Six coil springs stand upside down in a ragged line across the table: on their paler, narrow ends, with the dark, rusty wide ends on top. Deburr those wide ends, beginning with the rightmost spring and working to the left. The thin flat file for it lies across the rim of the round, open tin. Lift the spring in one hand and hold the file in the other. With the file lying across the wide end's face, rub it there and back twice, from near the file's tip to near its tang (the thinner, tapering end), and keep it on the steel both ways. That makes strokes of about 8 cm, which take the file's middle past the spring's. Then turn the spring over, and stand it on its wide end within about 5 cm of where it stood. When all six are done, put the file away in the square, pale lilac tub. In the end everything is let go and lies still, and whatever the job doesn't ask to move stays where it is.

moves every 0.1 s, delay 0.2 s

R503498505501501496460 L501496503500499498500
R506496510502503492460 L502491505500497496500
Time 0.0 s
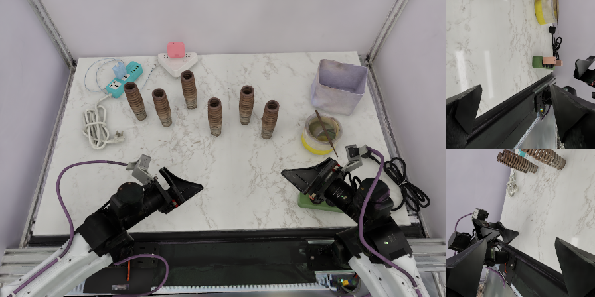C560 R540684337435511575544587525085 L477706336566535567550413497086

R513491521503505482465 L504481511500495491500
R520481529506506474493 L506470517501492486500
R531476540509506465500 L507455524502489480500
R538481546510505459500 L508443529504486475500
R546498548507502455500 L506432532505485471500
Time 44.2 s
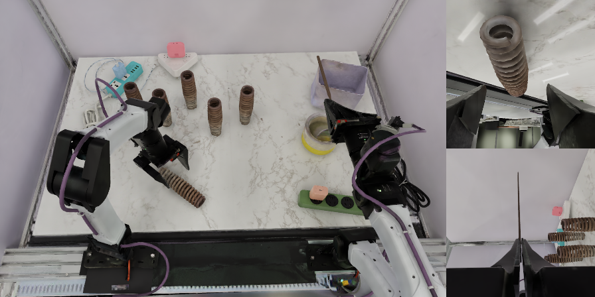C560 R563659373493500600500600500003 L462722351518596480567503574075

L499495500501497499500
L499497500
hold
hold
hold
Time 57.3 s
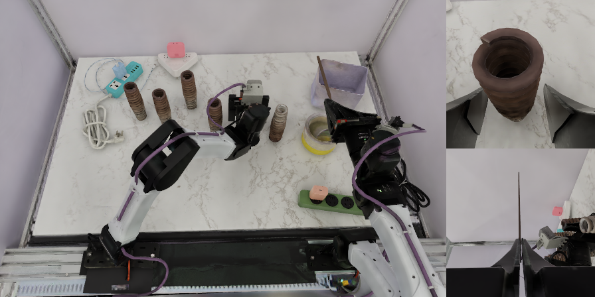C560 R563659373493500600500600500003 L516712415500522597600501499068

L498502499
L498502499
L498502499
L498502499
L499501499
L498501499
L498501499
L499501499
L499501499
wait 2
L499501500500500501460
L499501500500500501460
L499501499500500500460
L500501500500500500460
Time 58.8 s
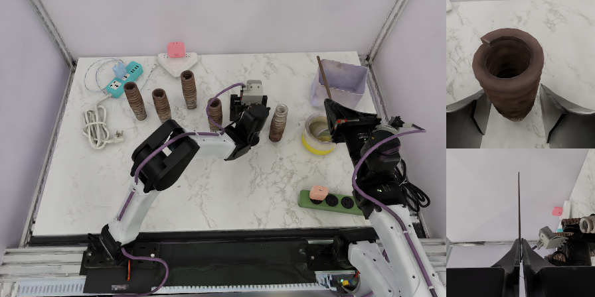C560 R563659373493500600500600500003 L516712415500522597600501499052

L500500500500500500460
L500500500500500500460
hold
L500500499
L500491501501500499490
L501482502502499497490
L502467502504499496490
L502451503505499494490
L502437496506499493490
L503423490508498491490
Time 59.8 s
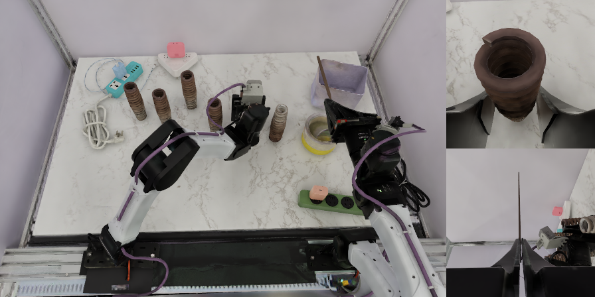C560 R563659373493500600500600500003 L516712415500522597600502499048

L505420475509498489490
L505422461509498488490
L504434444508498489490
L504447434506499490490
L494458439505503492490
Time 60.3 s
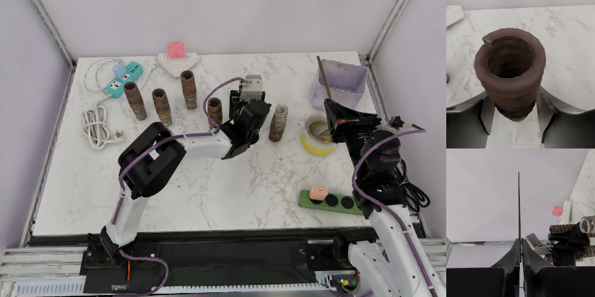C560 R563659373493500600500600500003 L514702411499523597600503500048

L483463446504506493490
L468464460504513493490
L460461472505520492490
R493501498500497500498 L459459479506528491490
R486501496500494500498 L460457485507534490490
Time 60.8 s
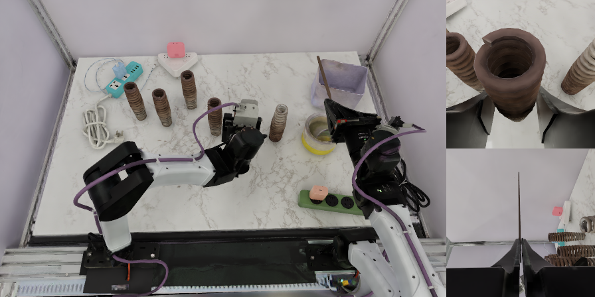C560 R563659373493500600500600500003 L508697384509525596599506489048

R469501491500487500498 L464458485507538491490
R453501486500480500498 L468461482506542492490
R441502482500475500498 L481467481506539494490
R436502480500473500498 L491476480504536496490
R435502480500472500498 L508482483504528497490
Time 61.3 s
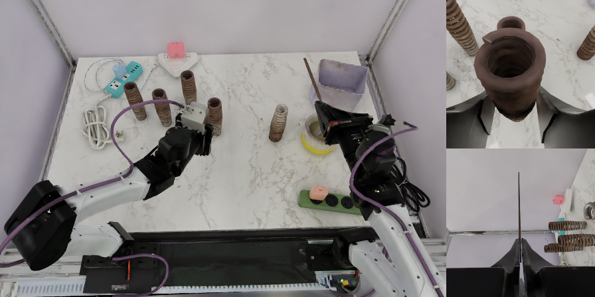C560 R555659371482500598500600500003 L482693378538527589592502461048

R435502480500472500498 L517485486503522497490
R435502481500472500498 L519481492505515496490
R435497480501472501498 L516475496507510495490
R437493478503473501498 L513472501509506494490
R440490477504474502498 L511471503509505494490
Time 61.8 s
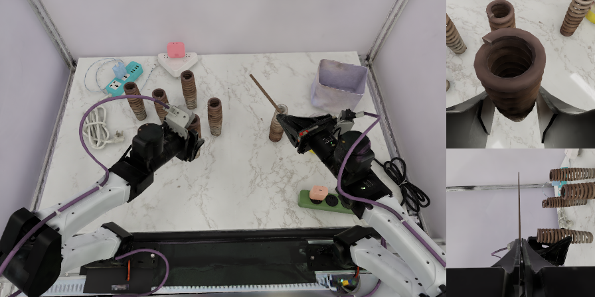C560 R530662364449503586501600497003 L479694373556532576581500441048

R448490475504479503498 L510471504509504494490
R455493475504484502498 L508472504509503494490
R466496474503490502498 L506474505508501495490
R473497475503495502498 L504478506507500495490
R482498482503499502498 L503484505504499497490
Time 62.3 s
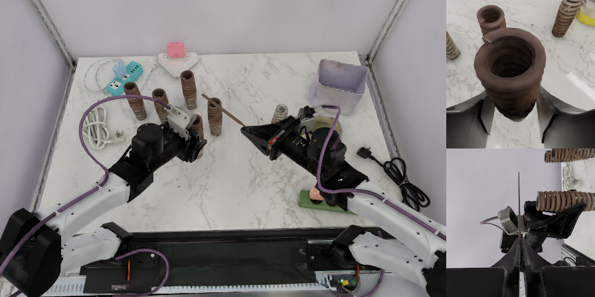C560 R509663355427503568501600497003 L481692372561529574577499437048

R488501488 L502490504
R495504497501503500498 L501496502
R499508501500504499498
R501510502499503498498 L498505500
R500510501 L498506500
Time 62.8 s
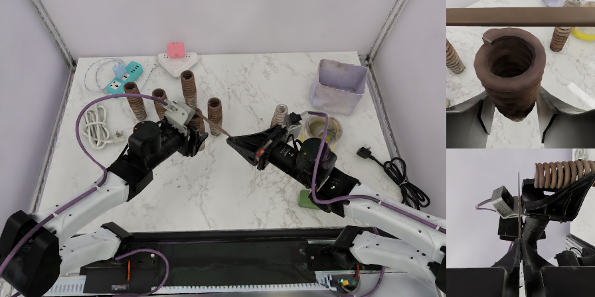C560 R502660348424498564498600501003 L483686374562522576577500437048

R500510500 L498506500
R499510500 L498506500
R499510499 L499505500
R499510499 L499505499
R500508500 L499505499
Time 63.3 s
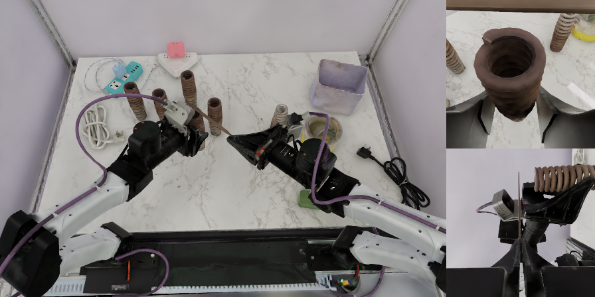C560 R502661349425498566499600501003 L483686374562521576577500437048

R500504500 L499505499
L499505500
L500504500
L500503500
L500502499
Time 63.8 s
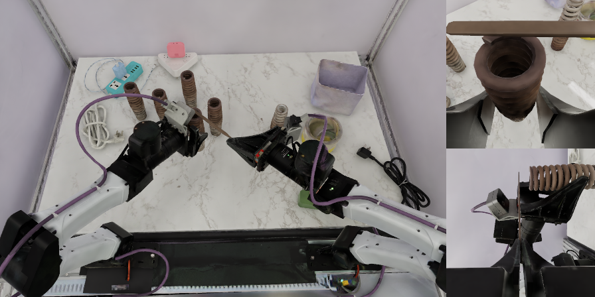C560 R502663348425500566500600500003 L482687374561522576578500437048

hold
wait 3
R500506501
R499512502
R499524502498500497498
R499530501497500496498
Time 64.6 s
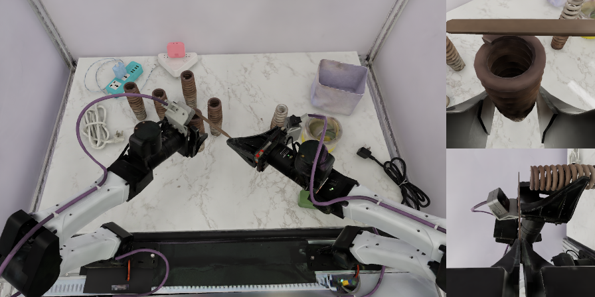C560 R502664348425501566501600500003 L482687374561523576578500437048

R500533500495499493498
R501543499492500489498 L501498500
R501544499491500488498 L501496501
R501545498490499487498 L501494502503500499490
R500543502491500487498 L501493503503500498490
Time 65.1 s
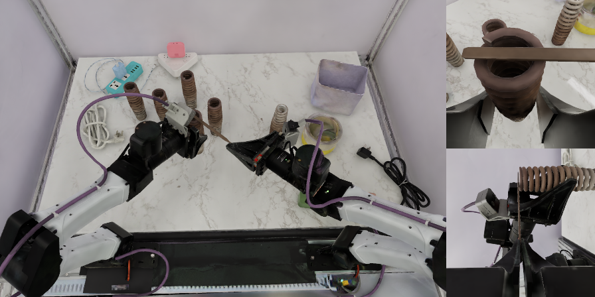C560 R502669349425502566502600499003 L482689373560526575578500438048

R497542504491500487498 L501493502503500498490
R487541510491499488498 L502493502503501498490
R479537517491499488498 L503493501503501498490
R471532525492499489498 L503492501503501498490
R466529529493499490498 L503492501503501498490
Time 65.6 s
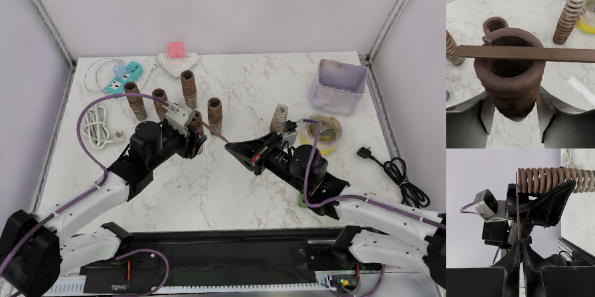C560 R500670350425502566502600499003 L481690373560527576579500438048

R467530529493499490498 L502492501503501498490
R470530527493499490498 L502492501503501498490
R477532521492500490498 L503493501503502498490
R484533516492500490498 L503494500502502499490
R496537505491500488498 L502495500
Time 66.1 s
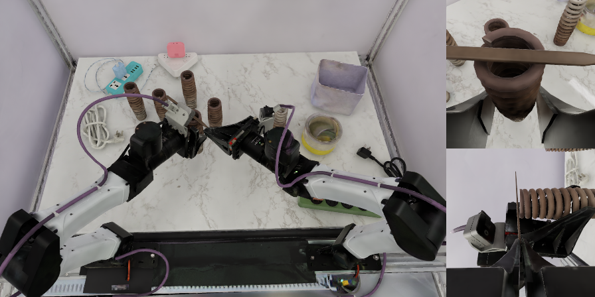C560 R487670361425501566501600500003 L481689374560525576579500438048

R504541498490499487498 L503496499
R515543488490499486498 L502497499
R524544480489499486498 L502497500
R534546472489500485498 L500497501
R539548468488500485498 L497497503501497500490
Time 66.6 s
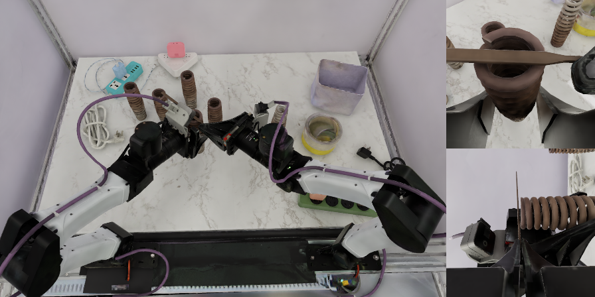C560 R486669362425500566500600500003 L483688373562524574577500436048

R537549469488500484498 L495499504500496500490
R535551470487499484498 L495499504500496500490
R526551477487499484498 L495500503499496500490
R520552482487499484498 L495501503499496500490
R508548493488500485498 L496502502499497500490
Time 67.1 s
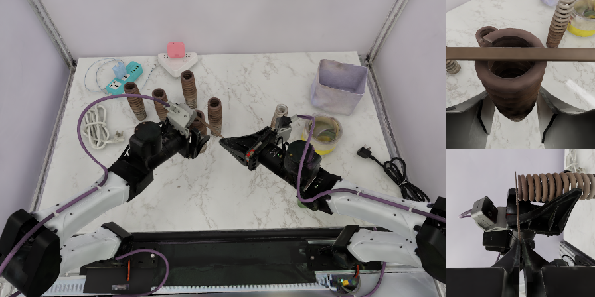C560 R499669351425500566500600501003 L484687373564523574575501434048

R499544500489500486498 L497502501
R487543510489500487498 L499502500
R479541519489500487498
R471536527490500488498 L501502498
R467534531491500489498 L503501496499503500490
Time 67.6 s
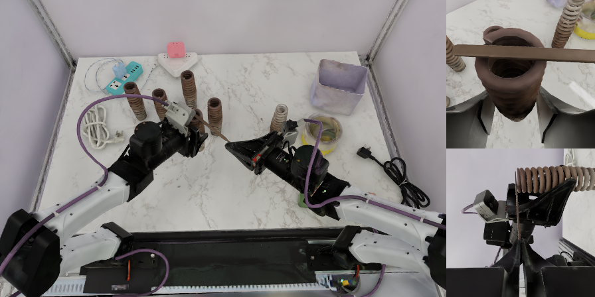C560 R500669350425500566500600501003 L482687374560523577579501438048

R467533528492499489498 L504500496500504500490
R470534527492499489498 L505498497500504500490
R477535521492499489498 L505497497501504499490
R483534516492499489498 L505496498501503499490
R496537505491500488498 L504496499502502499490
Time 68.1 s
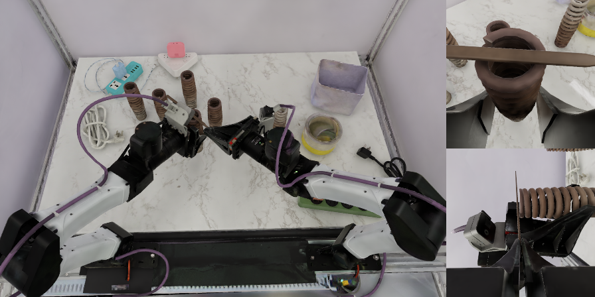C560 R487670361425501566501600500003 L481689374559525577579500439048

R504540498490500487498 L503496500
R516542488490500487498 L502496500
R525543480489500486498 L501496500
R535545471489500486498 L499496502
R538547468488500485498 L496497504501497500490
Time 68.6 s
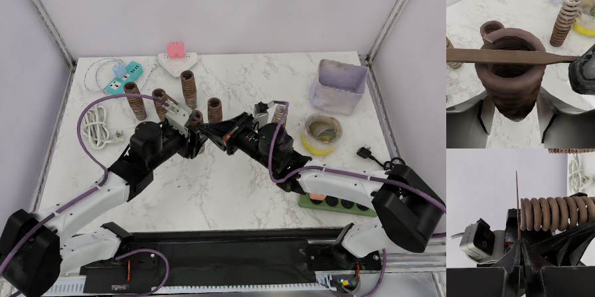C560 R486669362425500566500600500003 L483689373562525574577500436048

R537549468488499484498 L495499505501496500490
R534550470487499484498 L495500504500496500490
R526551477487499484498 L495501503499496500490
R520552482487500484498 L495502502499497501490
R510544491489500486498 L496503501
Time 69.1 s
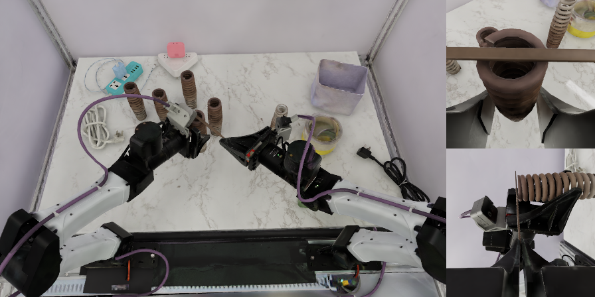C560 R499669351425500566500600501003 L484687373564522574576500435048

R504535496491499489498 L497504501
R501515500494500493498 L498504500
R500496500497500498498 L498504500
R507485503498502499498 L498504499
R515474506499505501498 L499504499
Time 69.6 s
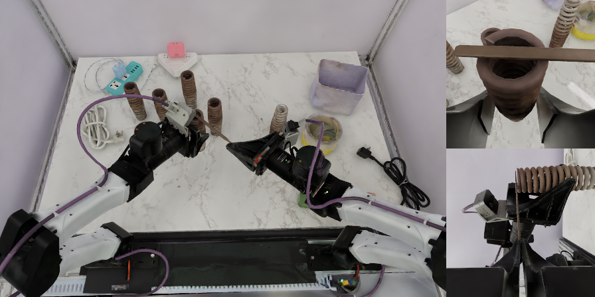C560 R502669349425500566500600501003 L483687373562522575577501436048

R536476514499512501498 L500506499
R553480523500519501498 L502509498497501502490
R568485529499525501498 L501513496496504505490
R573491531498527500498 L500516494495506509490
R574500531496528499498 L498522490495512518490
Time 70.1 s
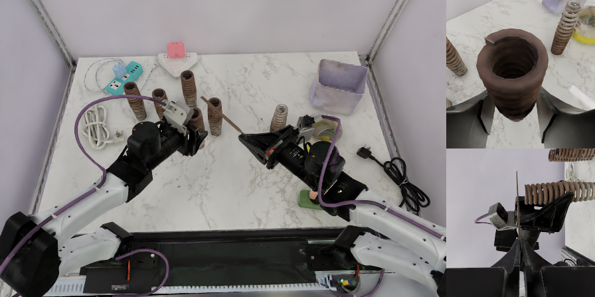C560 R512662353433498574499600502003 L482685374561519577578501437048

R573506531495528499498 L496529484494517526490
R572509530494527499498 L495536479493523533490
R572508529495526499498 L494544473491527538490
R561507523495522500498 L493549470490529541490
R547504517496516501498 L492553467489530543490
